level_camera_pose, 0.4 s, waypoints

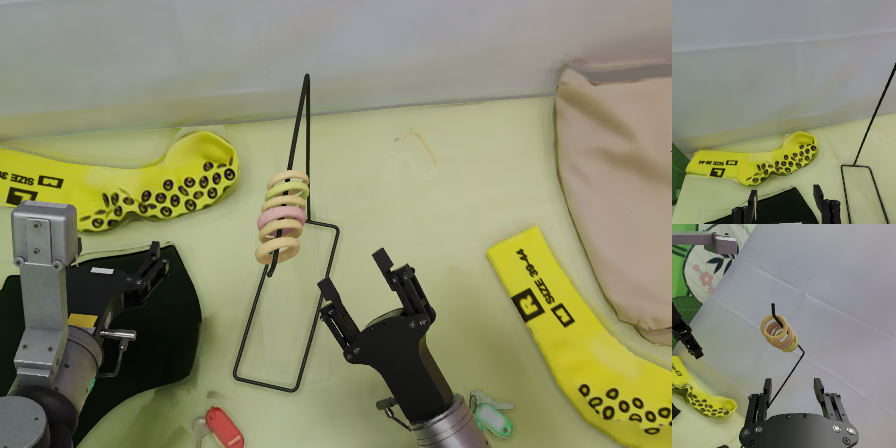R 19 759 231, -50 -34 80, 81 -51 29, 52. L -218 819 276, 6 59 81, 100 1 -8, 70. Camera 983, 0 94 35, 100 0 0
R505690308450466580581449529052 L445705319506559581600501492070

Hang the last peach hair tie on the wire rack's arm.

R507692308451466580581449529052
